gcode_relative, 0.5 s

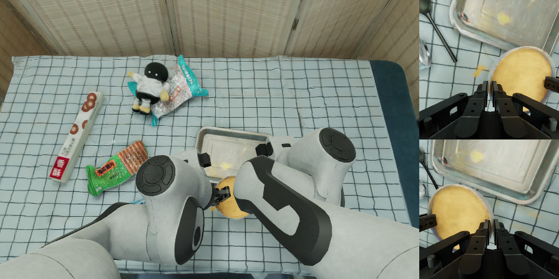R 399 -129 101, -7 27 -96, 19 -94 -28, 7. L 374 -14 103, 6 -27 -96, 21 -94 28, 6. Camera 241 -26 860, 37 4 -93, 5 -100 -2

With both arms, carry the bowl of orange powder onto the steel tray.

T1 G91 G1 X49.3 Y-21.6 Z0.3 A0.0 B0.0 C0.0 S0.3
T2 G91 G1 X49.7 Y-21.5 Z0.5 A0.0 B0.0 C0.0 S0.0
